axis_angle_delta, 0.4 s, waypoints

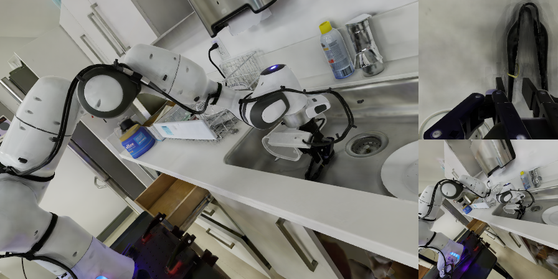R 657 -216 -113, -1 1 -100, 0 100 1, 29. Camera 164 -696 443, 38 84 -38, 63 -54 -55

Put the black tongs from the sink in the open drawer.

position: 0.3 0.0 -1.2; rotation: -0.05 -0.36 -0.93 0.5; gripper: 2.9
